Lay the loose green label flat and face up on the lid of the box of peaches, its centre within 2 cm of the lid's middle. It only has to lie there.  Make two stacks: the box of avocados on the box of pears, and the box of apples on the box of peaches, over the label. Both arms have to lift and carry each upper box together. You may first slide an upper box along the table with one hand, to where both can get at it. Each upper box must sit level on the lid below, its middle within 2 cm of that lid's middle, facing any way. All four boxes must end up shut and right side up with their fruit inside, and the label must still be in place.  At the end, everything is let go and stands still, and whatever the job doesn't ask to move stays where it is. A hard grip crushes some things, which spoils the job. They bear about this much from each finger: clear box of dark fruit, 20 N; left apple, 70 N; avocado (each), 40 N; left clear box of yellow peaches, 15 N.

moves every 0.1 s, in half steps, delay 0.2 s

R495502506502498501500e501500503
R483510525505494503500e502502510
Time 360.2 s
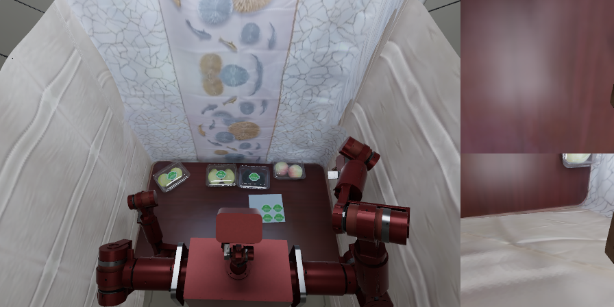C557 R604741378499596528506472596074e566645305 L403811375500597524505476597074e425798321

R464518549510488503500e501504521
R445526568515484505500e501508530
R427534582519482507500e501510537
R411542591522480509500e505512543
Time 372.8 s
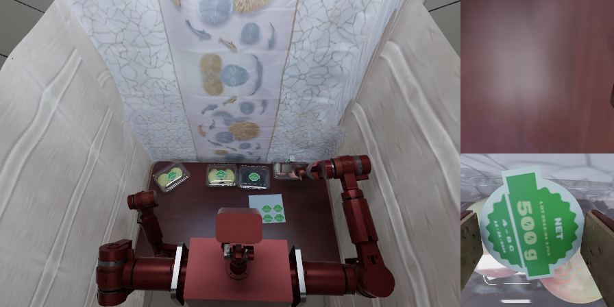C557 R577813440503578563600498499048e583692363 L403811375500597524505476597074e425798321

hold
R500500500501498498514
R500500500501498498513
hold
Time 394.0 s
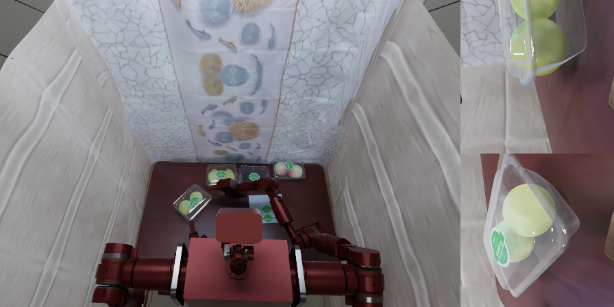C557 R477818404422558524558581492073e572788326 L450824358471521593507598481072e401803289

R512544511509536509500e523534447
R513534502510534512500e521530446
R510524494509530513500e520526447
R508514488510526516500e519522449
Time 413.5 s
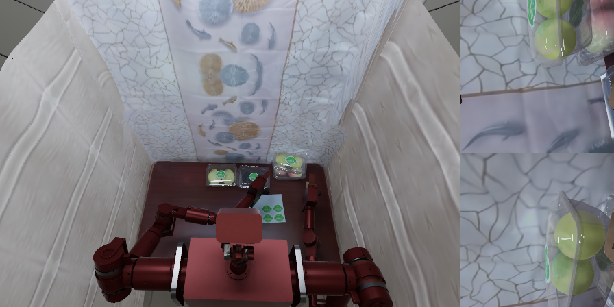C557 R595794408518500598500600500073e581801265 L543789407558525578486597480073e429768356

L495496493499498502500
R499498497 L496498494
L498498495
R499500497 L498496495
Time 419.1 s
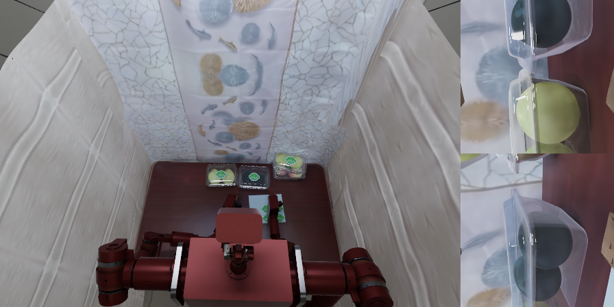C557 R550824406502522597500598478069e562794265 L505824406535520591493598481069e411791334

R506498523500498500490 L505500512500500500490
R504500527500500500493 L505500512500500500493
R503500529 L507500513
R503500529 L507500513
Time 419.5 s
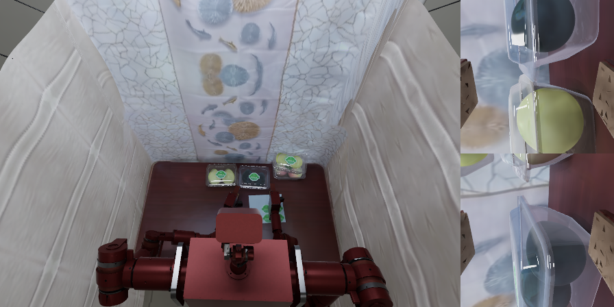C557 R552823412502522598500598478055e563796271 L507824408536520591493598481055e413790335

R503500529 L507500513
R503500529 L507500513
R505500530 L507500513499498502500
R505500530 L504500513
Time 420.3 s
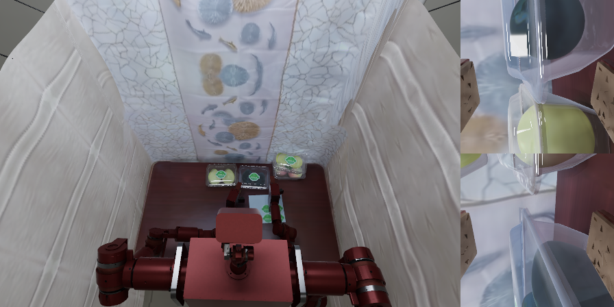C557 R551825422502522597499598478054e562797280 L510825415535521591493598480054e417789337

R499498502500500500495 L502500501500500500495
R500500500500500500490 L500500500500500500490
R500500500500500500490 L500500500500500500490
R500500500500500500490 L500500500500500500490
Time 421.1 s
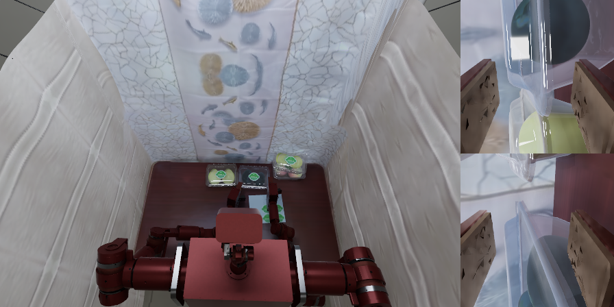C557 R550825422502522597500597478029e561796281 L510824415534521591493598480028e418788338

R500500500500500500490 L500500500500500500490
R500500500500500500490 L500500500500500500490
R500500500500500500490 L500500500500500500491
R500500500500500500492 L500500500500500500493
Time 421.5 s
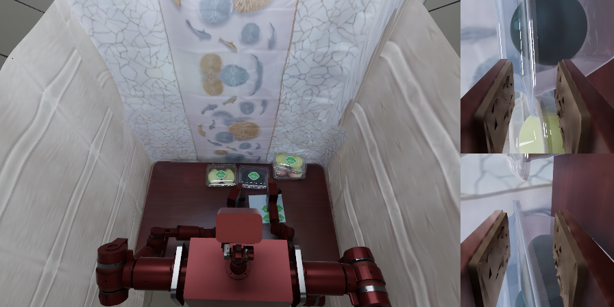C557 R550825422502523597500597477017e561796281 L510824415534521591493598480015e417788338

R500500500500500500492 L500500500500500500494
R500500500500500500495
R500500500500500500505
hold
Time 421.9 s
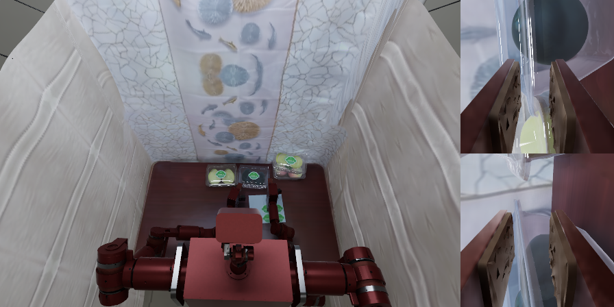C557 R550825422502523597500597477016e561796281 L510824415534521592493598480012e417788338

L500500500500500500505
hold
R510500494 L510500494
R519498489 L519498489
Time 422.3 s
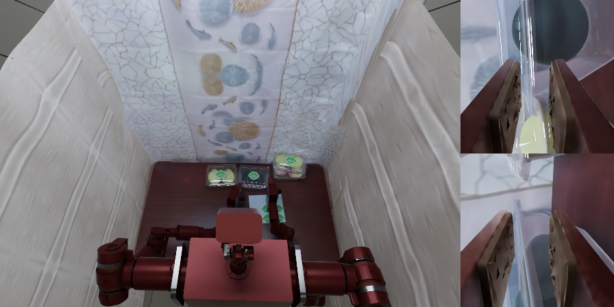C557 R550825422502523597500597477016e562796281 L510824415534521592493598480012e418788338

R515498492 L515496492
R505488487512500499500 L506488488
R500476478521500499500 L502478479
R501460471530500499500 L501462471
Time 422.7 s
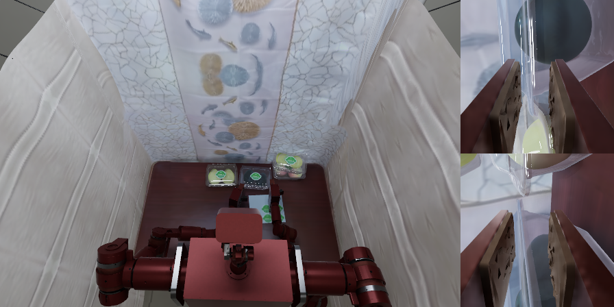C557 R553823419502517598500598483013e566798278 L512822413534521592494598480012e419788337

R500448469536500500505 L500452469
R500466482522500500500 L500470482
R500492496e516506499 L500492496
Re511504501
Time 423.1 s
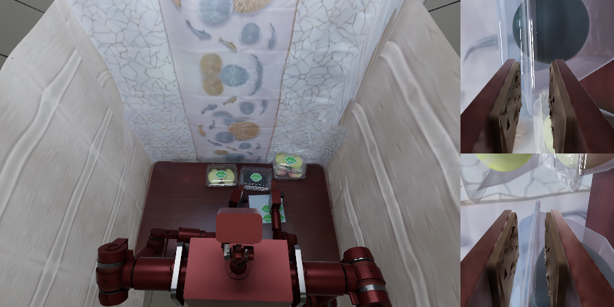C557 R553816415502500600499600500012e572800275 L513816408534521592493598480012e417789337

hold
hold
hold
hold
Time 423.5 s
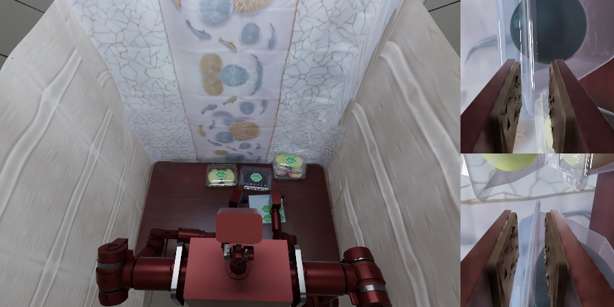C557 R553816415502500600500600500012e574801275 L512816408534521592493598480012e417789337

R489464481504498497500 L489464481503498499500
R478428464508498497500 L478428460503496499500
R456420484506496501500 L457422478500492500500
R438426511500494500500 L442426504498490499500
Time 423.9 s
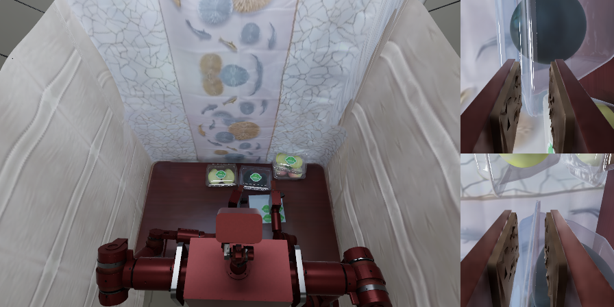C557 R551809411501496600500600504012e572799273 L510808404532520592493598481012e415789337

R427432528500492500500 L431434516499490497500
R423438532502490501500 L426440521501488498500
R444464525500492500500 L447466516500490500500
R467488517500494500500 L469490509500492500500
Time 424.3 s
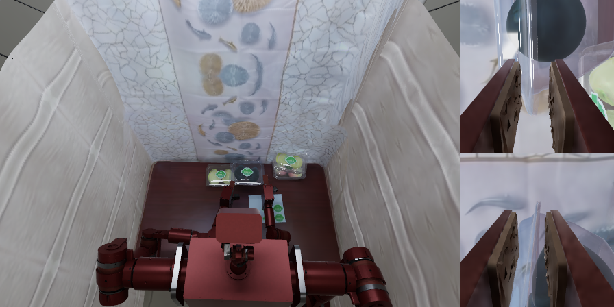C557 R536794416495496600501600504012e564796274 L496794406525520595495598480012e408789337

R474496511 L477498506500494500500
R476496512500496500500 L477498506500494500500
R473496513500494500500e505504521 L477496506500494500500
R473496513500494500500 L477496506500494500500
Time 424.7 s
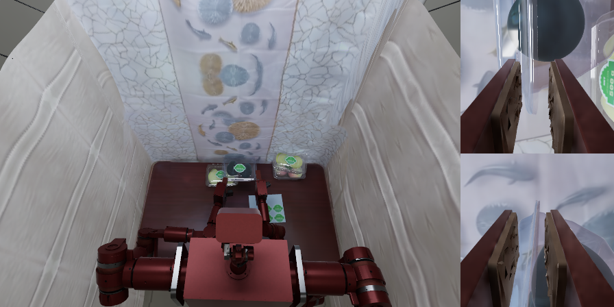C557 R530793419492496600501600504011e561795278 L490793408520520596496598480012e405789338

R473496513499494502500 L477498506500494500500
R482498509 L485498503
R485502508500496500500 L485502503500494500500
R478508511 L479508505500492500500
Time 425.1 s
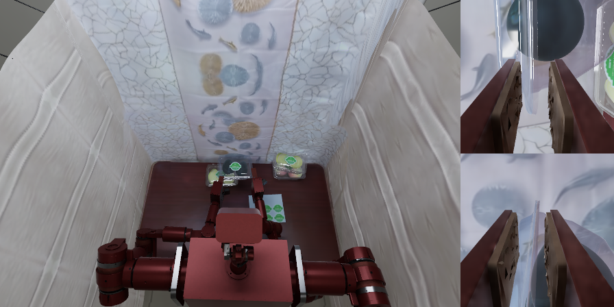C557 R525792421488496599500600504011e561796282 L486792409516520597497598480012e404789337

R476508512500494500500 L479510505500492500500
R476506512500494500500e514506525 L479508505500492500500
R476508512502494501500 L479508505500494500500
R475508514502494501500 L479510505500494500500
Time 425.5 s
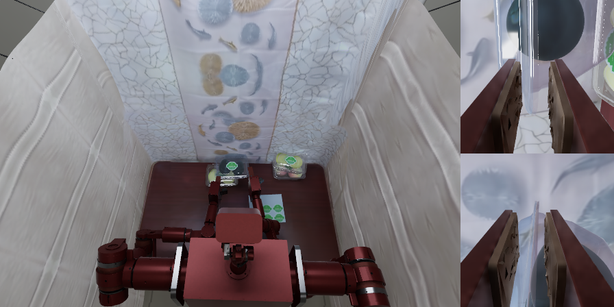C557 R521793424485496599501600504011e562796286 L482793410511520597498598480012e403790336

R475508514500494500500 L479510505500492500500
R482504509 L486506502
R483508507 L487508503500496500500
R480514508500496500500 L482514504
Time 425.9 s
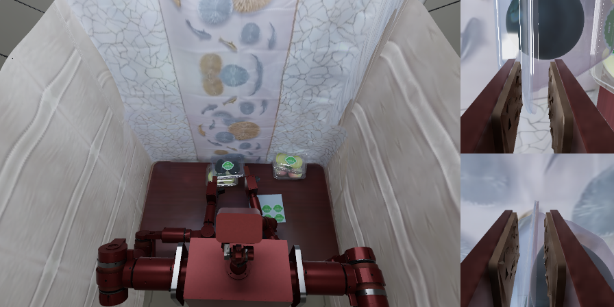C557 R516796426481496598500600504011e564797291 L478795411506520598499598480011e402790335

R479514510 L479516505500496500500
R478514511 L481516506501496498500
R478514511500496500500 L480516508501496498500
R479514510 L478516507500496500500
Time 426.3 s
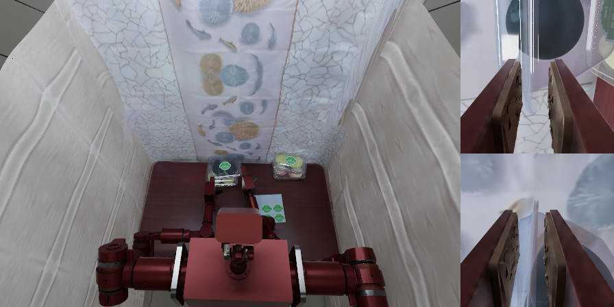C557 R512799428479496598500600504011e564796295 L474798412504520598500598480011e400791334

R479514510 L481516506500496500500
R486508506 L487510503
R494510504498498499500e512502513 L495510502
R497516501e513504509 L500514500
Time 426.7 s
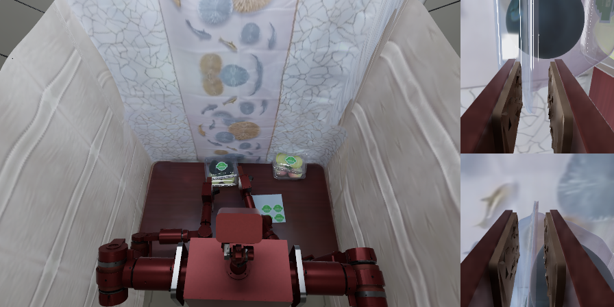C557 R508802430478496597500600504011e564796299 L470802413501520598501598480011e399791333

R500514500496500500500 L500514500
R500510500495500497500 L500510500
R500506500496500498519 L500504500500500500519
R500502500500500500519 L500502500500500500519
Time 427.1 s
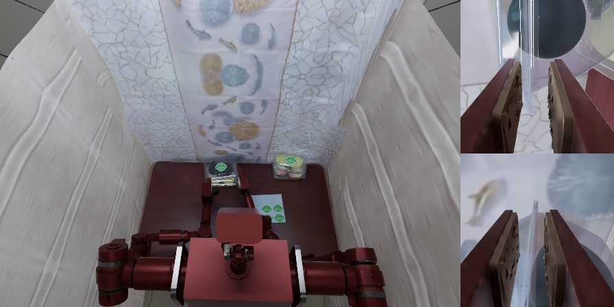C557 R508804430477499597500600501017e565796300 L470804413501520598501598480018e398791333

R500500500500500500506e509502505 L500500500500500500506
hold
hold
hold
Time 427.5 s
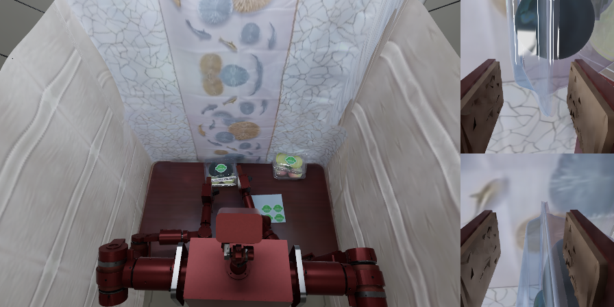C557 R507803430477498597500600502030e565796300 L470804413501520598501598480030e398791333

R504502488500500500540 L500500491500500500540
R507500477498500499540 L499500484500500500540
R507502472497502501520 L498500481500500500519
R507502472 L499500479
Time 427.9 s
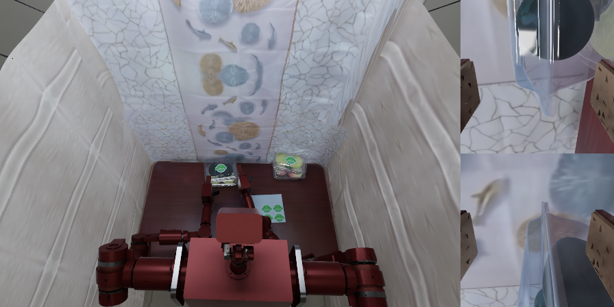C557 R508803428477499597501600502070e565796298 L471804412502520598501598480070e398792332

R507502472498502499500 L501502480
R508502475 L500502482
R506496476 L499496484
R505488478 L500492487
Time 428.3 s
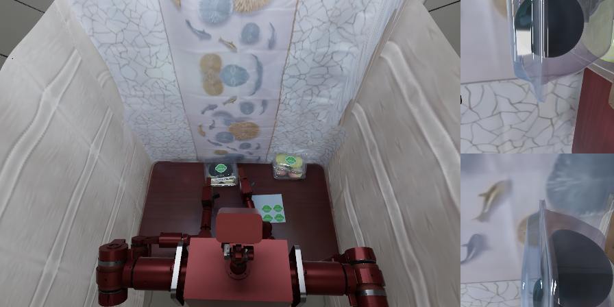C557 R510803422479500598501600500073e565797291 L471804408502520598501598480073e398793330

R503486477498502499500 L502490487
R503486477 L502492487
R503488481e503502481 L501494489
R502490483e507502486 L500492487
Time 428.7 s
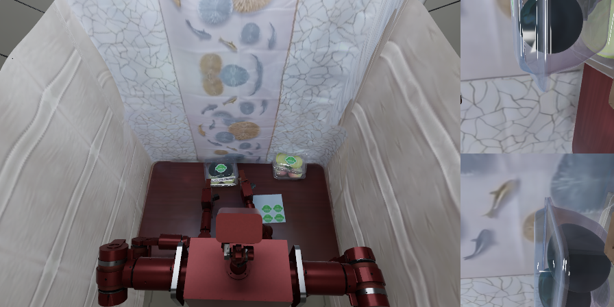C557 R511800417480500598501600500073e564797285 L471802405501520598501598480073e399793329

R500490482499502502500 L501490485
R502490483 L501490485
R502490483 L500492487500498500500
R503492486 L501492489
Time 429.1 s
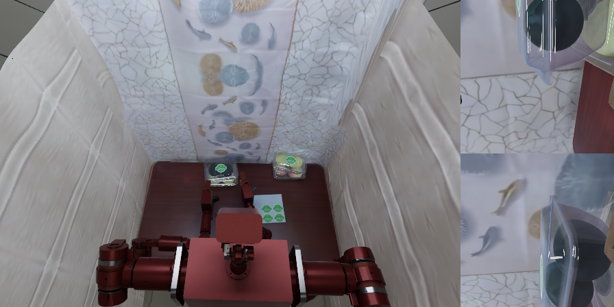C557 R512798414481500598501600500073e563796281 L471800402501520598500598480073e399794328

R502494487 L503492490
R500494491 L500494491
R499494493 L500496491
R499494493500502500500 L500496491
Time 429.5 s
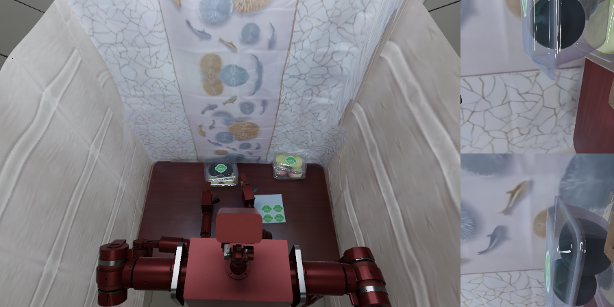C557 R513796412481500598501600500073e562796277 L471799400501520598501598480073e400794328

R500496491e509504500 L502494492
R499496493e513506502 L502494492
R500498496 L501496494
R500496496 L499496493
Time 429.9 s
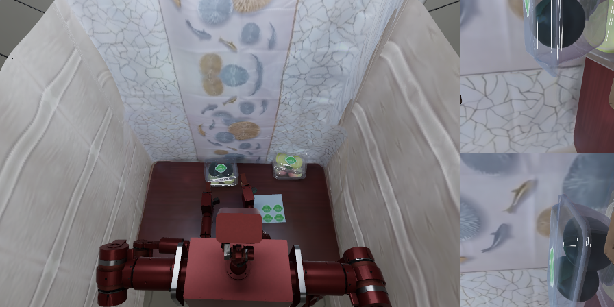C557 R513795410482501598501600500073e562796276 L471798398501520598501598480073e400795327

R500496496 L501496494
R500498496 L500496496
R500498496 L500496496
R499498497 L500498496
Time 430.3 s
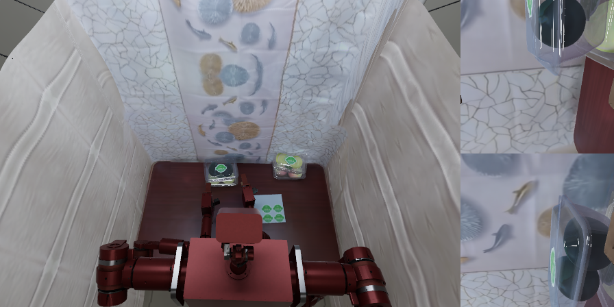C557 R513795409482500598501600500073e563796276 L471797397501520598501598480073e401795327

R497498496 L500498496
R498498495 L500498496
R500498496e512506504 L500498496
Re512506506 L500498496
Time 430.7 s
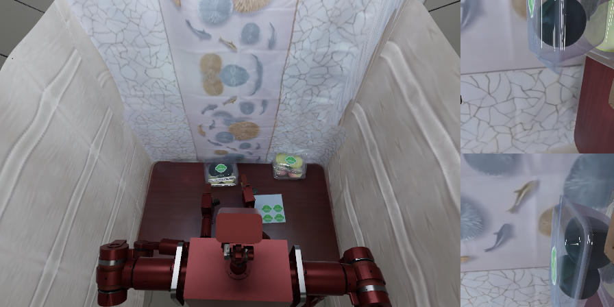C557 R513794408482500598501600500073e563796275 L471796396501520598501598480073e401795326

R499498497 L499498497
R498498495 L502496496
R500500496 L500496496
R499500497 L500498496
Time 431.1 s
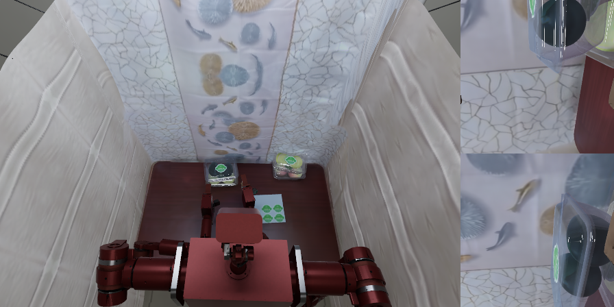C557 R513794408482500598501600500073e564796275 L471796395501520598501598480073e401795326

R499498497
hold
Re510506507
Re509506509
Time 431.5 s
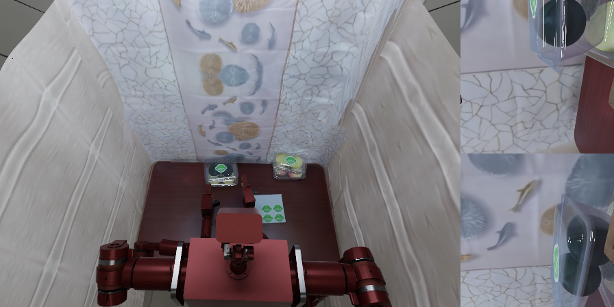C557 R513793407482500598501600500073e564796275 L472796395501520598501598480073e401795326

hold
hold
hold
hold
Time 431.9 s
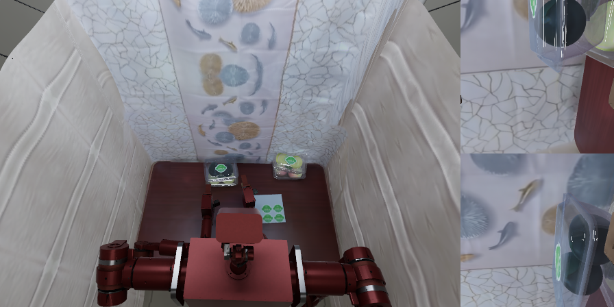C557 R513793407482500598501600500073e565796275 L472796395501520598501598480073e401795326

hold
hold
hold
hold
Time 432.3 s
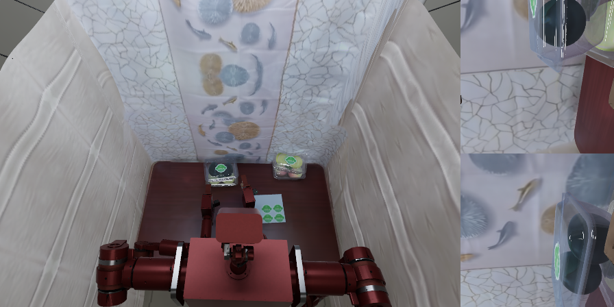C557 R513793407482500598501600500073e565796275 L471796395501520598501598480073e401795326

hold
hold
hold
hold
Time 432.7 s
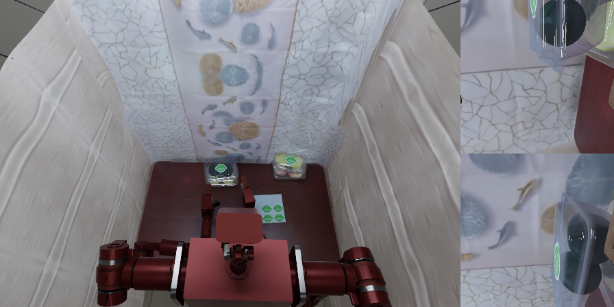C557 R513793407482500598501600500073e565796275 L471796395501520598501598480073e401795326

hold
hold
hold
hold
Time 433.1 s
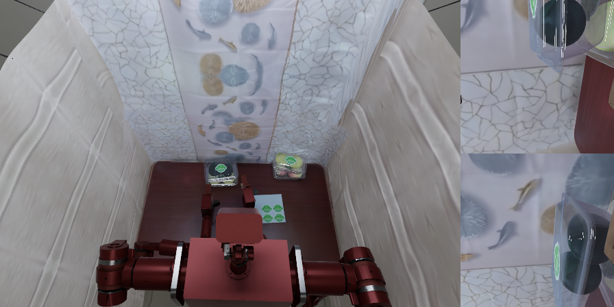C557 R513793407482500598501600500073e565796275 L471796395501520598501598480073e401795326

hold
hold
hold
hold
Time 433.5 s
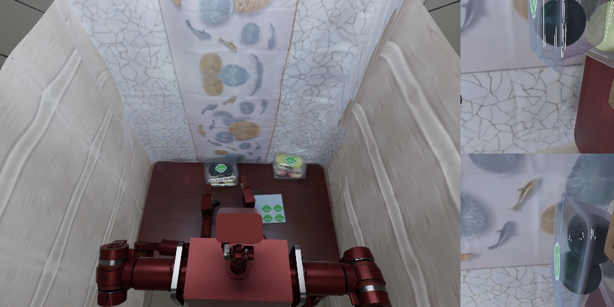C557 R513793407482500598501600500073e565796275 L471796395501520598501598480073e401795326

done
